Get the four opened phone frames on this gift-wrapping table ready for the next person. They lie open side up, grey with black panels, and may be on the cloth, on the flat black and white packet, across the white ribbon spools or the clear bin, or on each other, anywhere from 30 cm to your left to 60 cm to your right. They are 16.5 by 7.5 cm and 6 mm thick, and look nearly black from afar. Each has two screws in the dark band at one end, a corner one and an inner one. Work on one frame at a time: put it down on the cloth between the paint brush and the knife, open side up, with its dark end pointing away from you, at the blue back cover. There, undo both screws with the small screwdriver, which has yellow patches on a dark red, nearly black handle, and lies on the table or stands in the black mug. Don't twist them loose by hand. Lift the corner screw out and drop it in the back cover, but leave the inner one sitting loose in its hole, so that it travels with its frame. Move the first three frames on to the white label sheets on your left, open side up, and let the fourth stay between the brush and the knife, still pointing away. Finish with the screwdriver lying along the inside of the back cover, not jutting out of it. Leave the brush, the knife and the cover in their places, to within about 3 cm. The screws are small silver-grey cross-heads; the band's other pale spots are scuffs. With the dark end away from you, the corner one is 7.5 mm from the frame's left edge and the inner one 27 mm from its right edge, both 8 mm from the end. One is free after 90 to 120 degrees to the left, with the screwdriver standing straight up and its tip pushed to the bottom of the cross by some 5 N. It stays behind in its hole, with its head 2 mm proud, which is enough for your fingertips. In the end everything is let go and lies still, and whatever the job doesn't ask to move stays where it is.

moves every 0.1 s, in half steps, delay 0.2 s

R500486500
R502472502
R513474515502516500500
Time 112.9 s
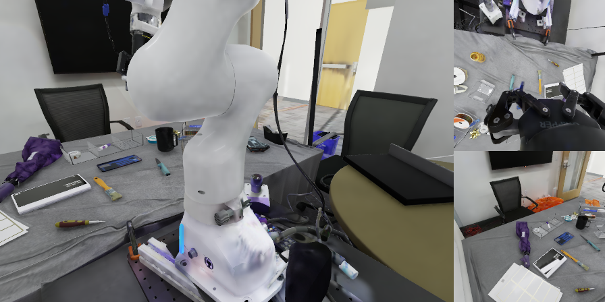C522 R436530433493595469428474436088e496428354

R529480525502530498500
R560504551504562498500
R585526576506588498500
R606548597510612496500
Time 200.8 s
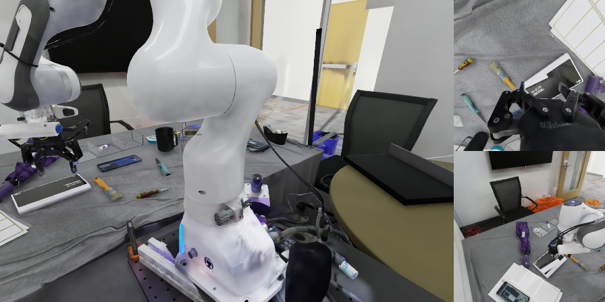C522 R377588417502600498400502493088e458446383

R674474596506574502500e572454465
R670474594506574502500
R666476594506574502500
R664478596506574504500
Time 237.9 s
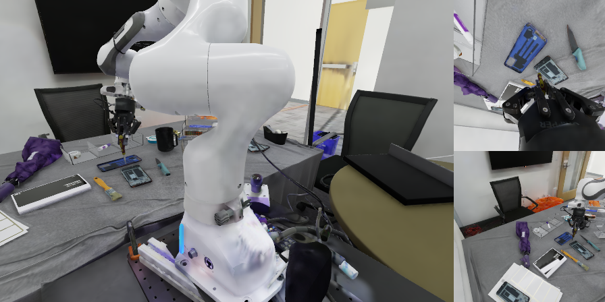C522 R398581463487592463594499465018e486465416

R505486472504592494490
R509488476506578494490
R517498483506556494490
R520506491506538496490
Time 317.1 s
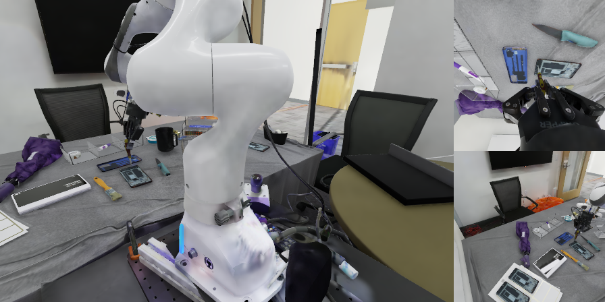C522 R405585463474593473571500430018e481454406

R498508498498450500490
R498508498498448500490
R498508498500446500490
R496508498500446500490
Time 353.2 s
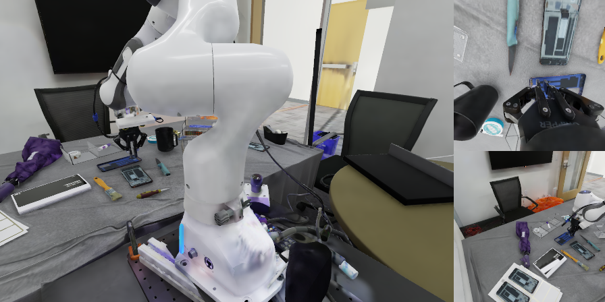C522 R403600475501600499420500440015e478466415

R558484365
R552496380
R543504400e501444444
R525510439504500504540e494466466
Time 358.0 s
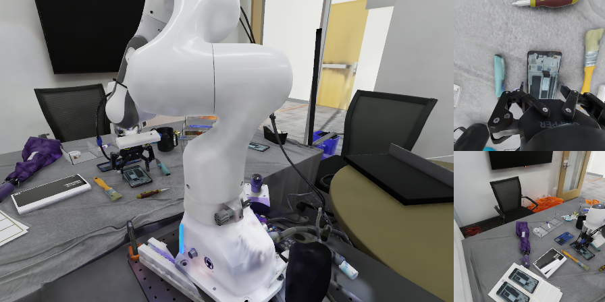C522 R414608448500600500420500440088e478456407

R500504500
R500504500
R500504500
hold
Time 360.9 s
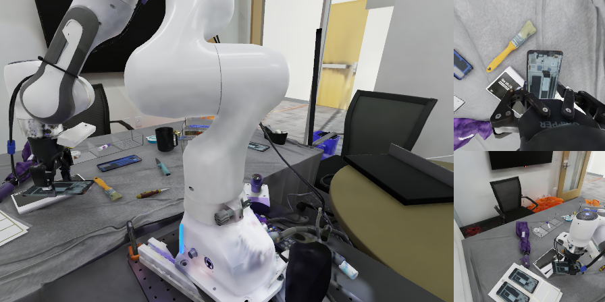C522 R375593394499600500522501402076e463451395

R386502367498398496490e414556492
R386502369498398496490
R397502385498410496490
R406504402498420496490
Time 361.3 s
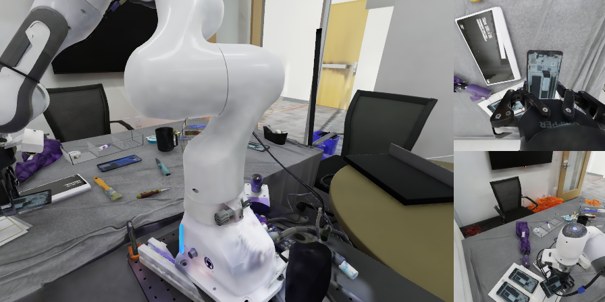C522 R359593371499600500567501425076e452457392

R431526435498440496490
R450550460498456498490
R471564485498474498490
R484570499498484496490
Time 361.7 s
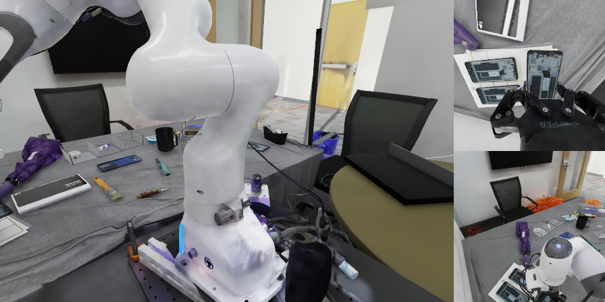C522 R348595357499600501587501451076e442465390

R488556505498490498490
R488538505498492500490
R486520503498494500490
R486510503498494502490
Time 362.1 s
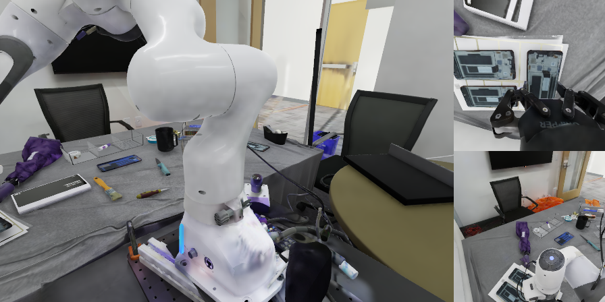C522 R348605357501600500589499455076e437471391

R486504503500494502490
R488502503500494502490e494498490
R490502504500494502490
R490500502500494502490
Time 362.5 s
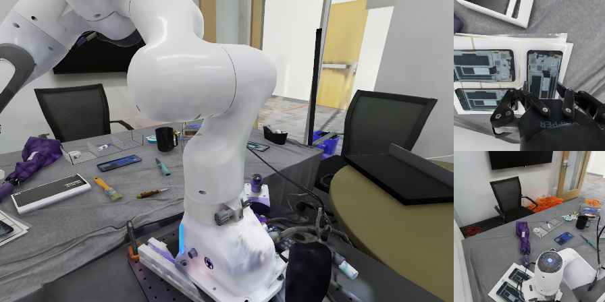C522 R347607357501600500589499455076e436473392

R492496502498494502490
R492494502
R494494504
R494494504
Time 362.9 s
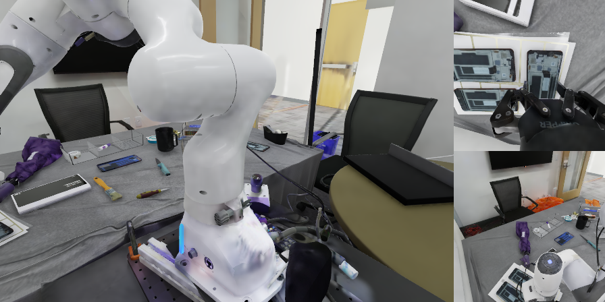C522 R347608357500600501589500455076e436474391

R496494502
R498494500
R500496498
R502496498
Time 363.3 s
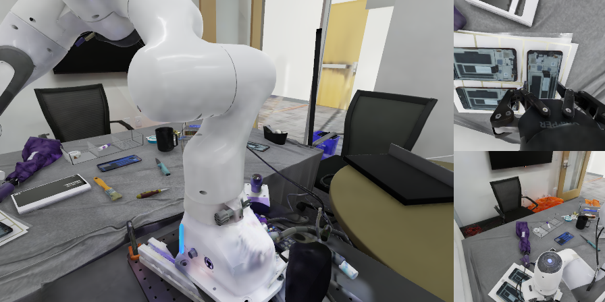C522 R346608357499600500590500457076e436474391

hold
hold
hold
hold
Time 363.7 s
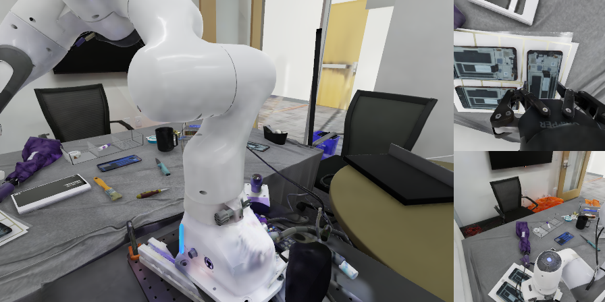C522 R346608357500600499590500457076e436474391

R502496502
R502498502
R502498502
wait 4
R502500500500500498514
R502500500500500498513
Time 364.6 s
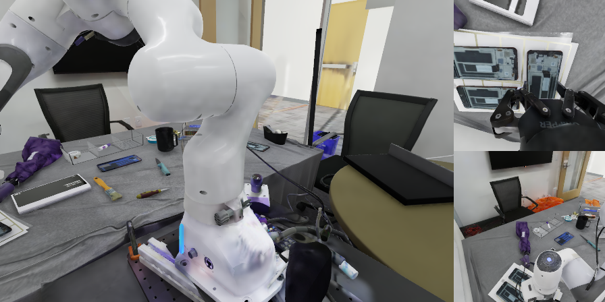C522 R346607357500600500590500457076e436473391

R502484500500500498513
R502468500502500500506
R506434502
R512404505
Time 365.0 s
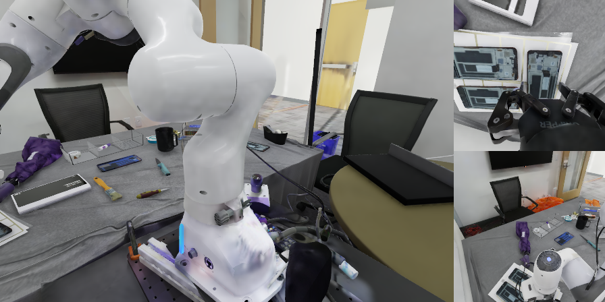C522 R345606357499600499590500457088e437472390

R543406528500506496500
R572420555500514496500
R614448593500524496500
R643470617500530496500
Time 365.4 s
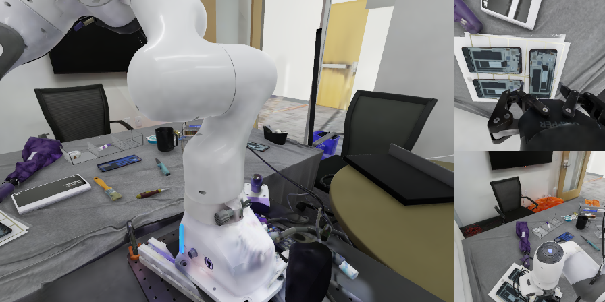C522 R346594358498600500589501454088e442465390

R658480627498536498500e620410508
R662480626498540500500e620410494
R663476622500540502500
R661472621502536502500
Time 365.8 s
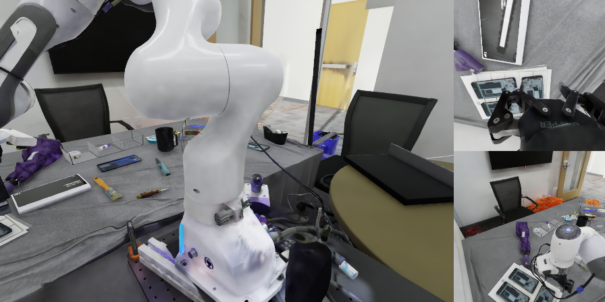C522 R365591377501600499580498439088e456454392

R657472619504536502500
R655470617504534502500
R651472615504534502500
R647472613502534502500
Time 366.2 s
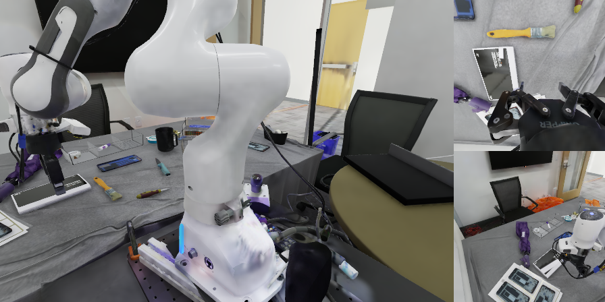C522 R388589398501600499565498424088e471444390

R645474615502534502500
R641474615504534502500e553462440
R639476616504532502500e543468446
R635476616504532502500
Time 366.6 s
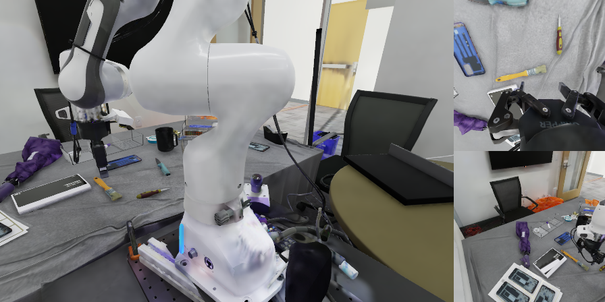C522 R411586417501600498547498412088e482438384

R635478618504532502500
R635480620504532502500
R633484620502532502500
R629486620502532502500
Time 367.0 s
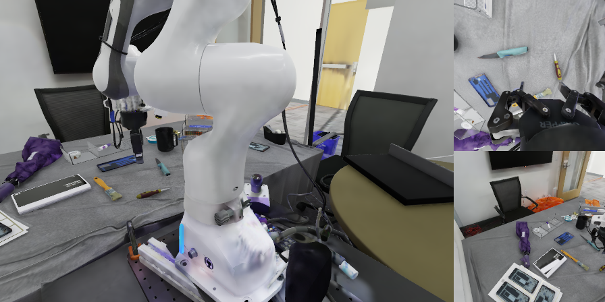C522 R433583436501600500529499404088e488435379

R624490626500532504500
R622492628498532504500
R620500630496532504500
R618508630494532504500e561538573
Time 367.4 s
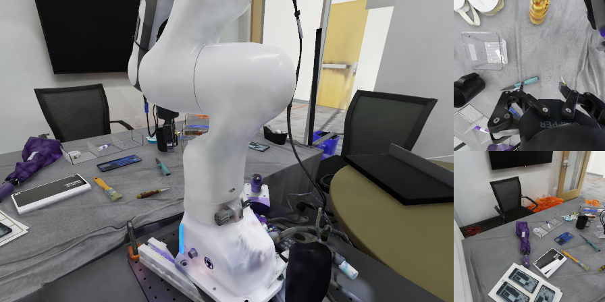C522 R456580455502600503509503400088e494435380

R618516632492532506500e564548585
R620522632492532506500
R616526633490532506500
R614530633490532506500
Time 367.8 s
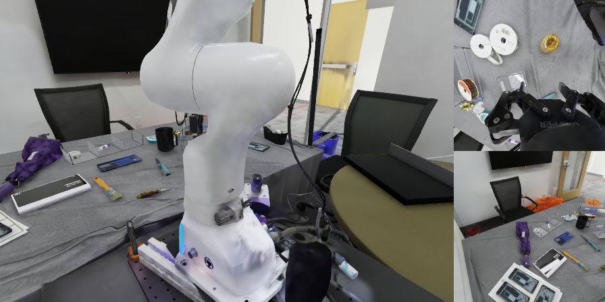C522 R478578474502600505489505401088e501438385

R616532635490534506500
R620534638490536506500
R624538640490538506500
R626540640490540506500
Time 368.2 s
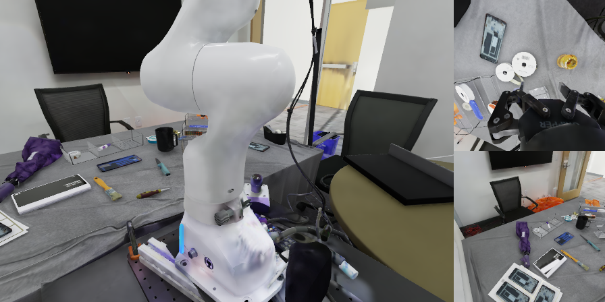C522 R499577493502600504472505404088e508444394

R624542638490540506500e551618602
R624546636492540508500e545628602
R608552623492536506500
R591560610490532506500
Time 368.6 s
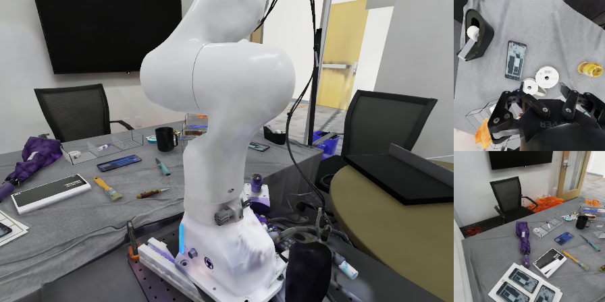C522 R520575512502600504454504411088e514454404

R558596579490522506500
R533630556490516506500
R515650529490512504500
R503656512490508504500
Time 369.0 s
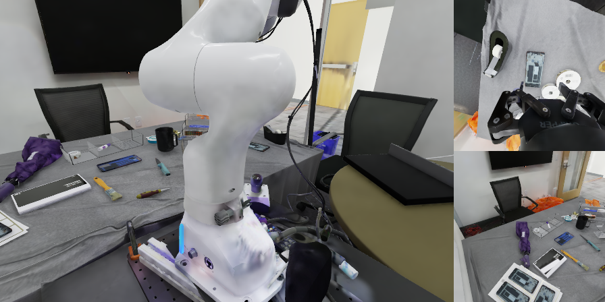C522 R532579526501600504444504417088e518467413

R500630506492506502500
R502604506494506502500
R504576504496506500500
R506556502496504500500
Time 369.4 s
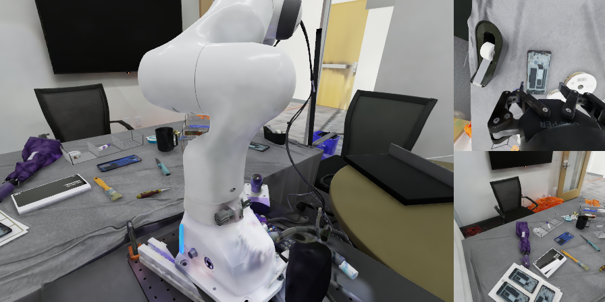C522 R532593527500600501443501418088e519476418

R506548498
R506546496496504500500
R504548492494504500500
R502550492494504500500
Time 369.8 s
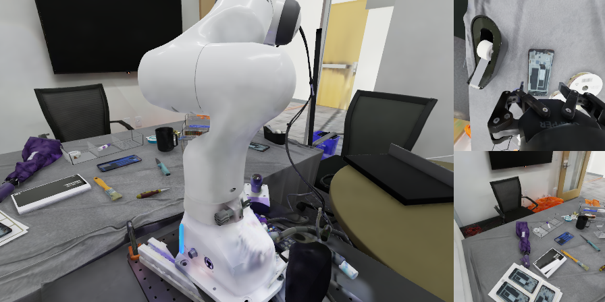C522 R532594528500600502443502418088e519479420

R504548492494504500500
R504538494
R502520498
R500504500
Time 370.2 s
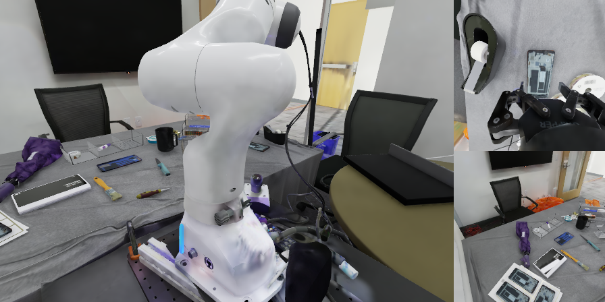C522 R533600527500600500441500419088e519481421

R498492500
R496488496
R498490494
R500494490
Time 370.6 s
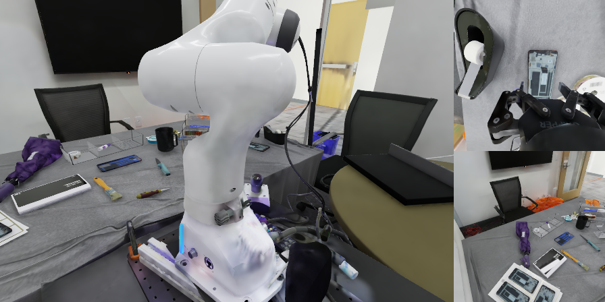C522 R533601528500600500441500419088e520484421

R500496490
R502496492
R500496492
R498496494
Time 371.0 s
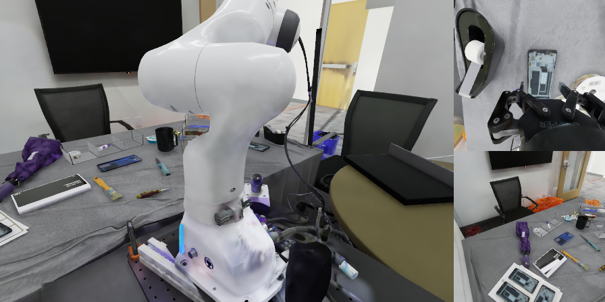C522 R533601528500600500441500420088e520484421

R498496494
R498496494
R498498494
R498500494
R498500494
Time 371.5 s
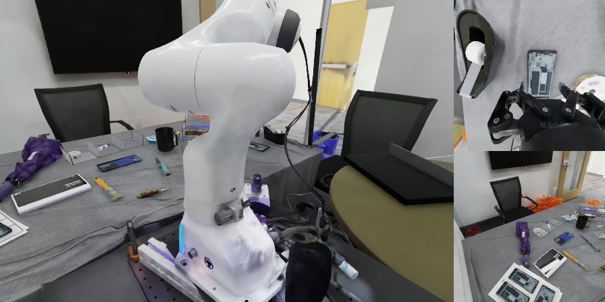C522 R533601528500600500441499420088e520483421

hold
hold
hold
R502500504
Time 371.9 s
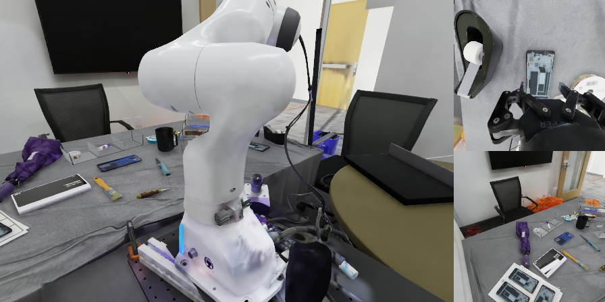C522 R532600527500600499441499419088e520482421

R502502504
R502502504
R502514504
R504528504502498500500
R504542506
R504554508
R503552512
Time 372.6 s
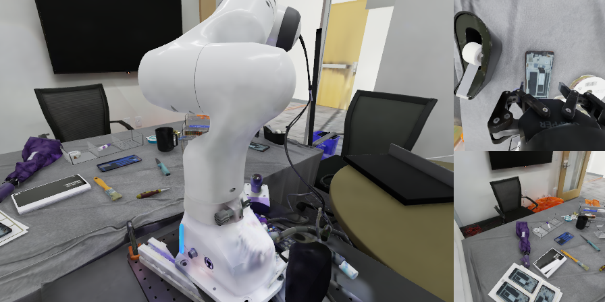C522 R532601526500600498441498419088e520483421

R503546514
R505534516
R505524518
R505518520
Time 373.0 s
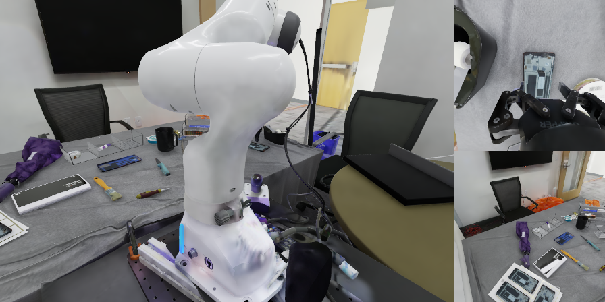C522 R532606525499600498441498419088e520485422

R505516520
R505516518
R503514514
R502510510
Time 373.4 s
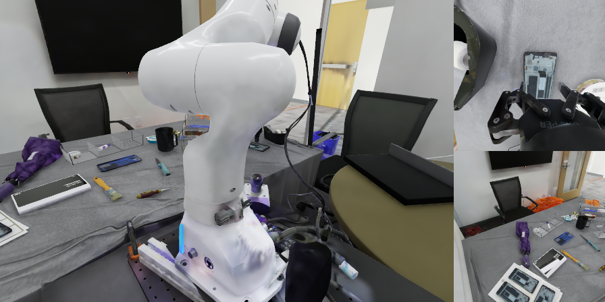C522 R533608526499600499441499419088e521486422

R500506508
R498502504
hold
hold
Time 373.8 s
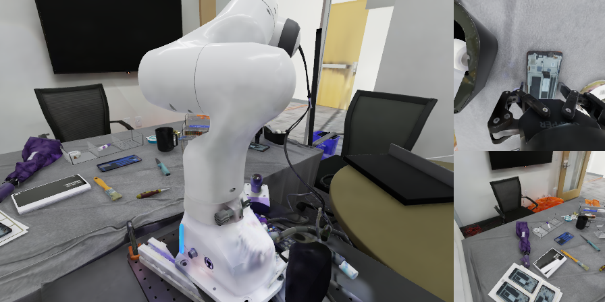C522 R533610528499600500441500419088e521488423

hold
R500500496
R502500496
R500498496
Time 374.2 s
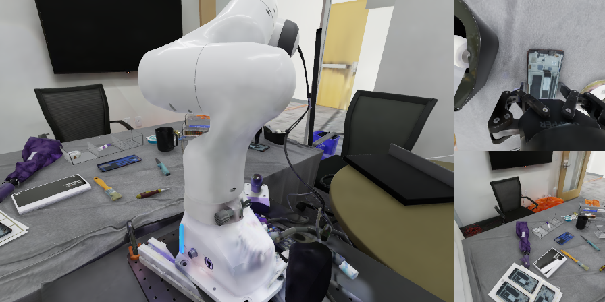C522 R533610528500600500442500419088e520489423

R500498496
R498498496
R498498496
R498498496
R498498496
R498498496
R498498496
R498498496
R498498496
R498498496
R498498496
R498498496
R498498496
R498498496
R498498496
R498498496
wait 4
R500498500500500500468
R500498500500500500468
R500500500500500500470
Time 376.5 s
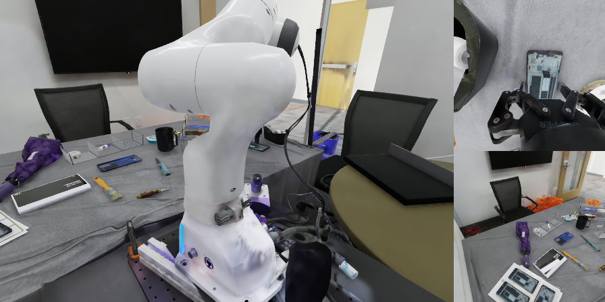C522 R533609527500600500442500419087e520488423

R500500500500500500481
R500500500500500500481
R500500500500500500481
R500486500
R500470500
R500428500
R500388500
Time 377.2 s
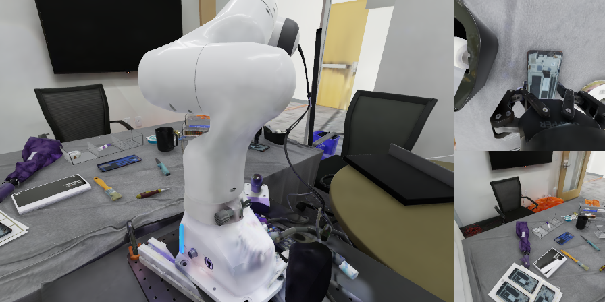C522 R533609527500600500442500419076e520487422

R494364498
R490356492
R461390468500502502490
R434426447500504502490
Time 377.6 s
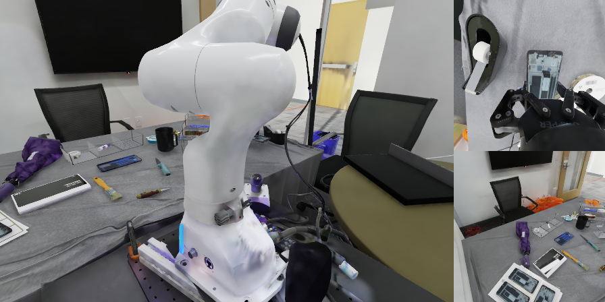C522 R533592528500600500442500419076e519479419

R394466417500508500490
R366490400500512500490
R347498391502514498490
R341496387504516498490e427402439
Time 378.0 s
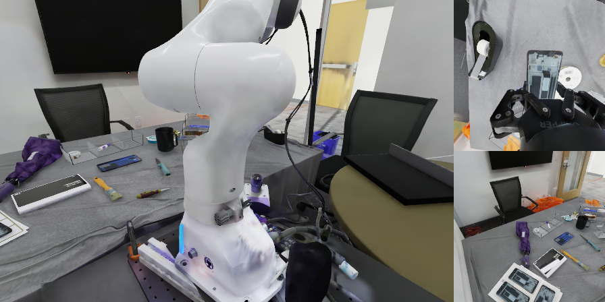C522 R521583520499600498441498419076e515466414

R341490387506516496490e421406436
R345484387508518496490
R351480391508518494490
R353480393508518496490
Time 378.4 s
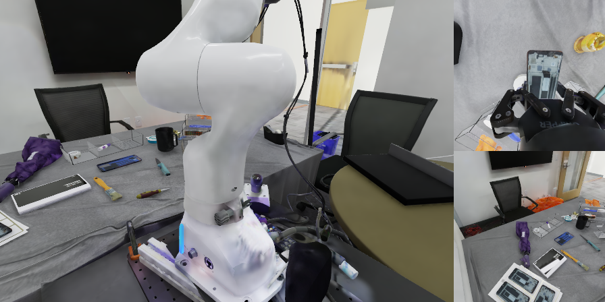C522 R495585503498600496437496422076e506455407

R353480397508518496490
R348482403510518498490
R344482407510516500490
R342482409510516500490
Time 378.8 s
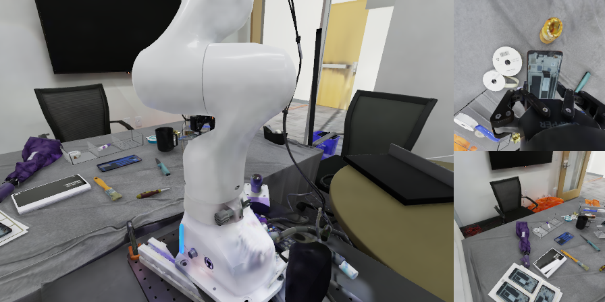C522 R472585485500600495432497427076e497446399

R340482411510516500490
R338482414510518500490
R338496416510516502490
R337510420510516502490
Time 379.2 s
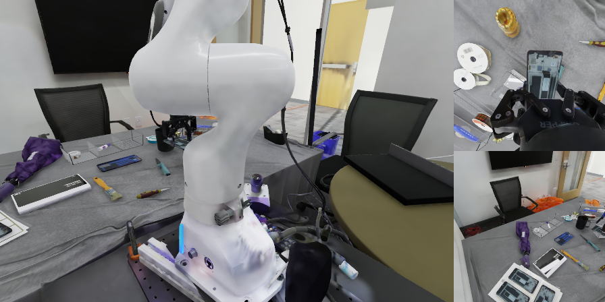C522 R449585467501600496428498431076e488442393

R347542429510514502490e432516505
R357566439510514502490e425534527
R378584458510512502490
R393594473508510502490
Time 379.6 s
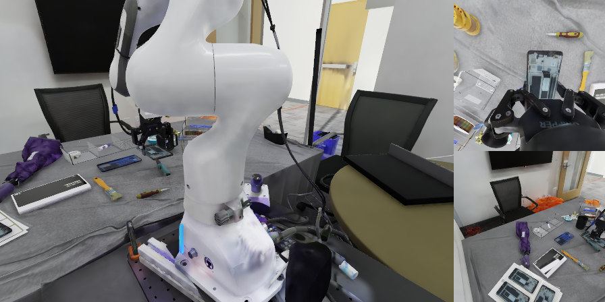C522 R428589451502600496423499436076e480442390

R424592499506506504490
R445584519506504504490
R460564536508504504490
R466548542508504504490
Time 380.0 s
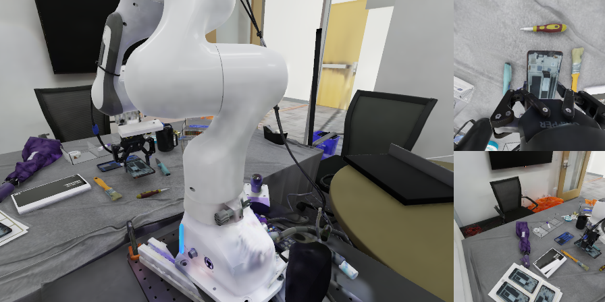C522 R418601442502600496422499438076e472446394

R464534540508502504490
R462524538508502504490
R462518536508500504490
R462516534508500502490
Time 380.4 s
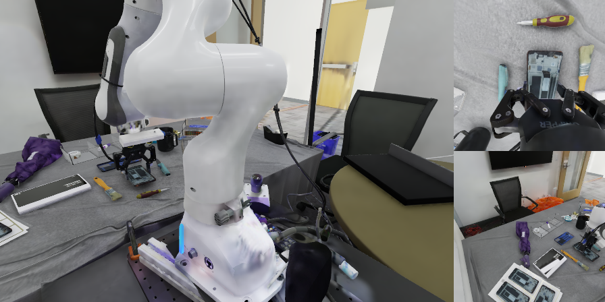C522 R419607443501600496421499439076e470450398

R464516532508500502490
R464514532508502502490
R466512532508502504490
R466512532508500504490
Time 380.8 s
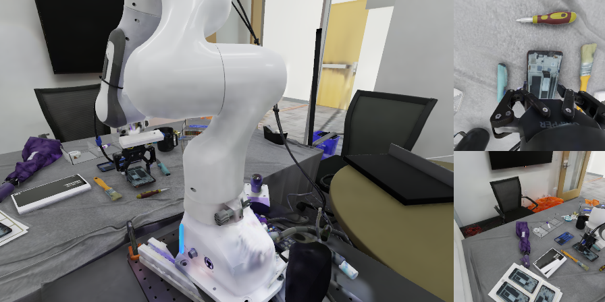C522 R418607443502600496421499439076e469451399

R466510532508500504490
R466510532508500504490
R471510529506502502490
R479508519
